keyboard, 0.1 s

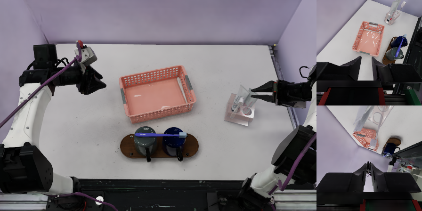R 323 697 465, -56 73 39, -10 41 -91, 16. L -203 687 518, 80 41 43, 48 0 -88, 34. Camera 952, -1 86 52, 100 1 0

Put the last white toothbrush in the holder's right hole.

R> a6 r1 w5 i1 q3 l3 x1
